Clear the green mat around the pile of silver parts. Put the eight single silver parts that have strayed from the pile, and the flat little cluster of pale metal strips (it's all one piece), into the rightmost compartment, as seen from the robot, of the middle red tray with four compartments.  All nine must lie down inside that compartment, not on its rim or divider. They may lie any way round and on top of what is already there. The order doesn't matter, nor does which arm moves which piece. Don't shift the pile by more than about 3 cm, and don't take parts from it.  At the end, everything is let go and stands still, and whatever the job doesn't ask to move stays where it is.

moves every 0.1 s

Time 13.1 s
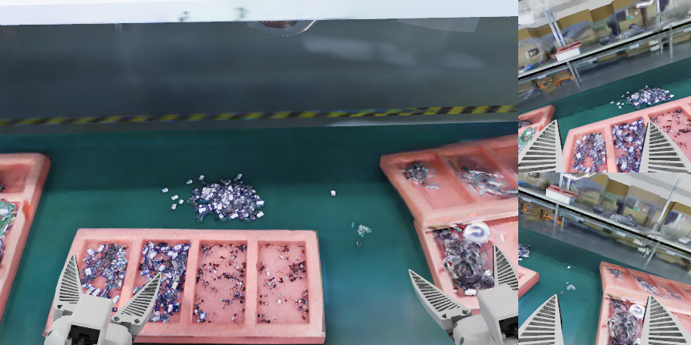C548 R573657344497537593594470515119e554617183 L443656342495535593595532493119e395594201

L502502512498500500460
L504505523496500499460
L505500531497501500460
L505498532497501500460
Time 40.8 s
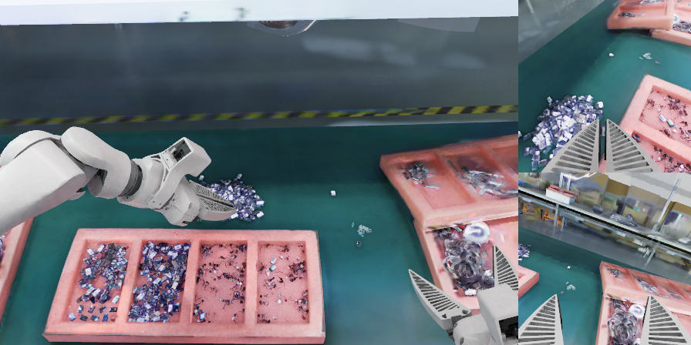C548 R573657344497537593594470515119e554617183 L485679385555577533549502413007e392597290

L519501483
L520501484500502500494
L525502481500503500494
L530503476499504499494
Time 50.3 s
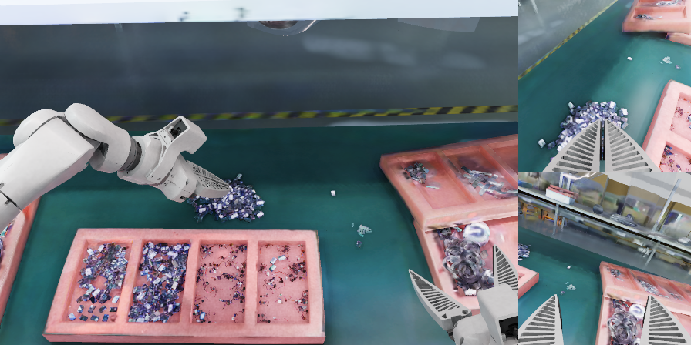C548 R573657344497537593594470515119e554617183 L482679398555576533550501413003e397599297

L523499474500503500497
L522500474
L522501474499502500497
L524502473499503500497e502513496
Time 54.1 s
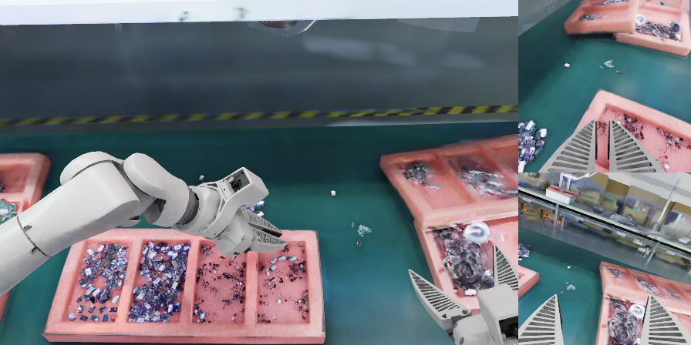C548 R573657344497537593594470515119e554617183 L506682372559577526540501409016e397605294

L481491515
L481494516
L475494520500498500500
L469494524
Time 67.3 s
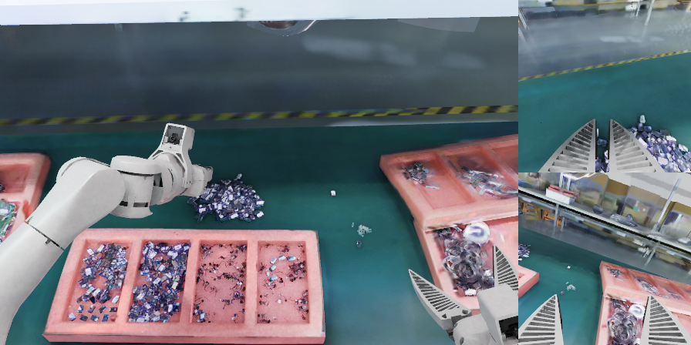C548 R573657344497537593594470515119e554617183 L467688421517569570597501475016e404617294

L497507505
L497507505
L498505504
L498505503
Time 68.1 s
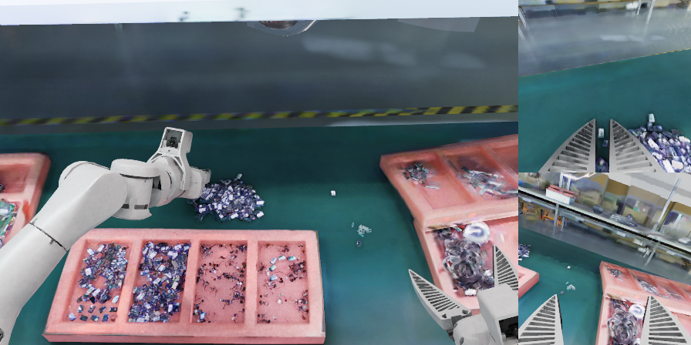C548 R573657344497537593594470515119e554617183 L465692423517570570597501475016e405618295

L499502502
hold
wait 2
L499501501
L498503501
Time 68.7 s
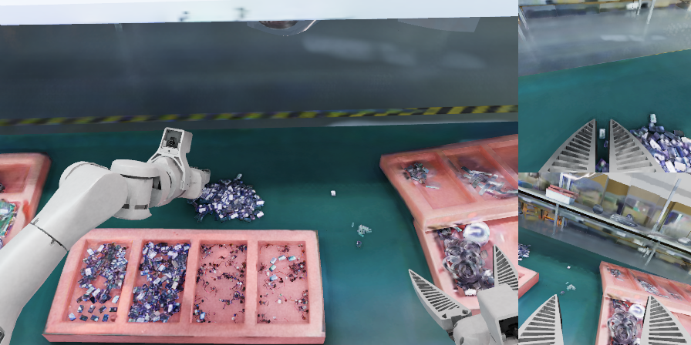C548 R573657344497537593594470515119e554617183 L465693424517570570597501475016e405618295

L499503500
L499504499
L499505499
L499506499500500500483
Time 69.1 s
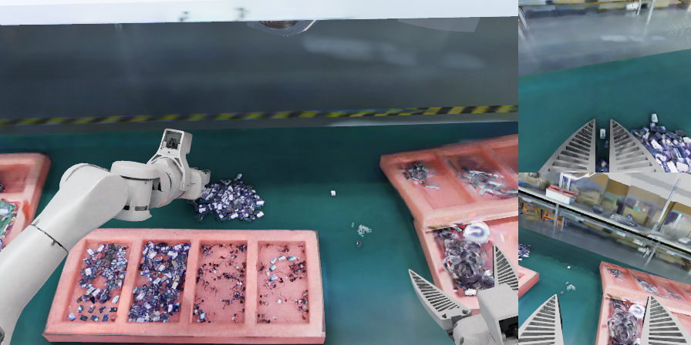C548 R573657344497537593594470515119e554617183 L465694424517569570597501475010e405618295

L500505499500500500483
L500504498
L499503498
L499503498
L500503498
L500503498
L499503498
L499503498
L500503498
L500499499
L500495500
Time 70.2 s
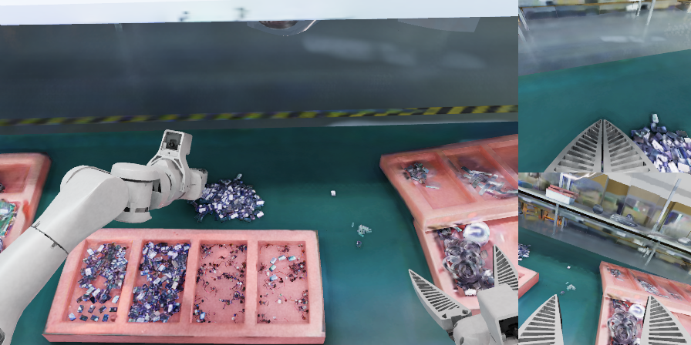C548 R573657344497537593594470515119e554617183 L465694424517569570597501475000e405618295

L500496500499500500518
L500497501500500500518
L500497501500500500514
L500497501
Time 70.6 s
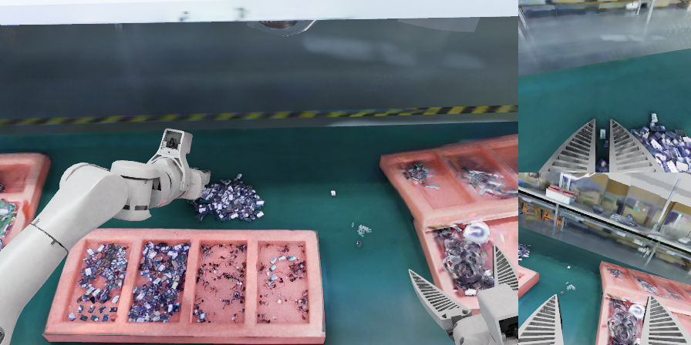C548 R573657344497537593594470515119e554617183 L465694424517570570597501475016e405618295

L500498501
L500498501
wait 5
L500501499
L499503497
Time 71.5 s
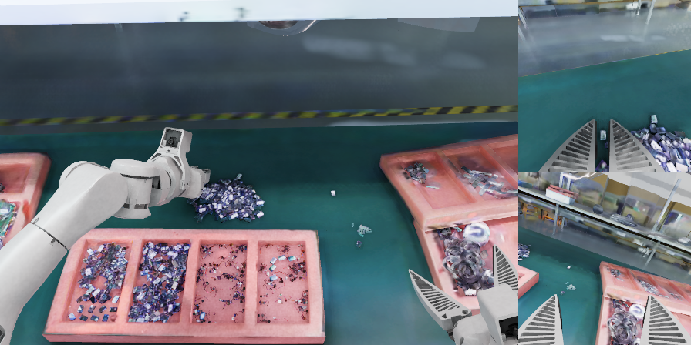C548 R573657344497537593594470515119e554617183 L465693424517570570597501475016e405618295

L499503497
L500502498
L501501500
hold
L501501500
L501502500
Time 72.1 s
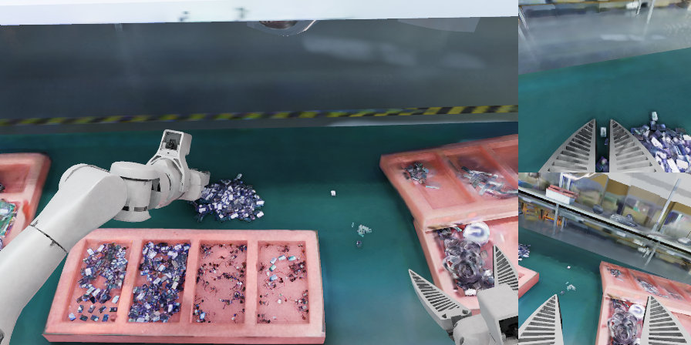C548 R573657344497537593594470515119e554617183 L465694423517570570597501475016e405618295

L501502500
L501503499
L500503499
L500503500
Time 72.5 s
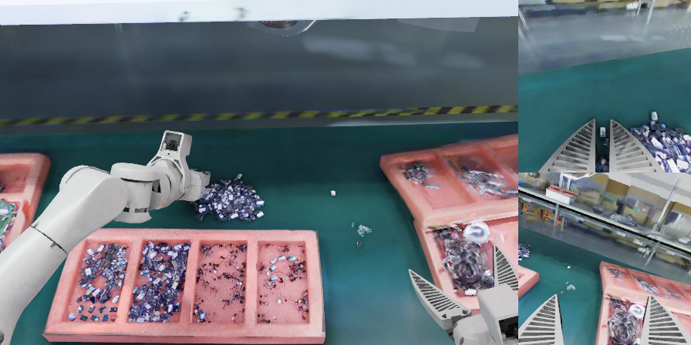C548 R573657344497537593594470515119e554617183 L465694424517569570597501475016e405618295

L500503500
L500500500
hold
hold
hold
hold
L500501500
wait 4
L500502500
L500502500
L500502499
L500502499
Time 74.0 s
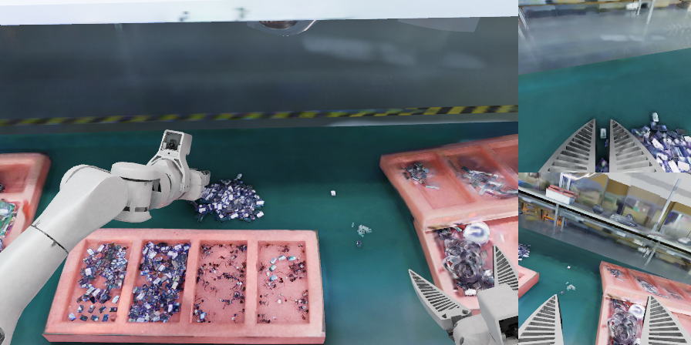C548 R573657344497537593594470515119e554617183 L465694424517569570597501475016e405618295

L500502500500500500483
L500503500500500500483
L502502499500500499494
L501502498500500499494
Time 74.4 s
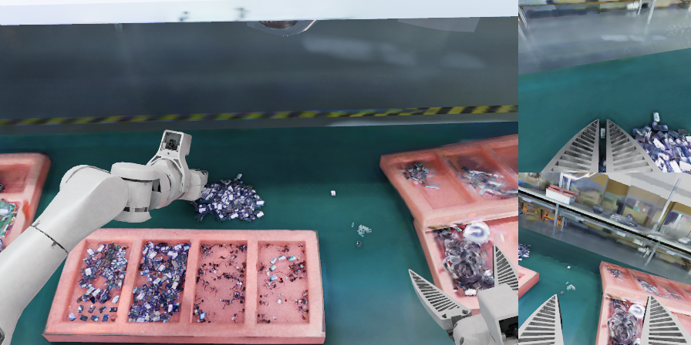C548 R573657344497537593594470515119e554617183 L464694424517569570597501476006e405618295

L500500500500500500494
L500500500
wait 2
L500500500
L500499499
L500498499
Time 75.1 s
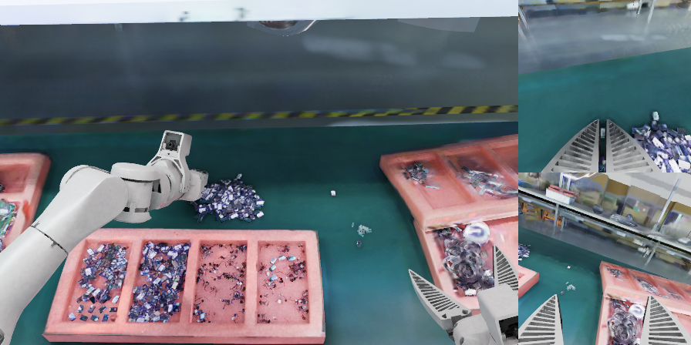C548 R573657344497537593594470515119e554617183 L464694423517570570597501476006e405618295

L499498499
L499498500
hold
hold
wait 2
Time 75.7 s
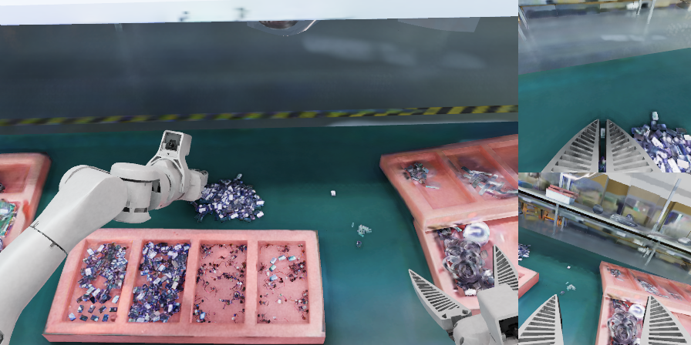C548 R573657344497537593594470515119e554617183 L464694423517569570597501476006e404618295

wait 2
L502490497
L505481493
L511480484500503500494
L517483475500505500494
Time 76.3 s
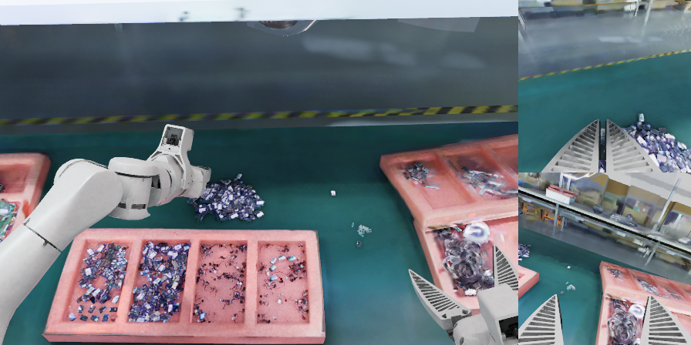C548 R573657344497537593594470515119e554617183 L468687419519569570596501474006e403617293

L518485472500506500494
L511492481500504500494
L511495481500504501494
L517495474500506501494
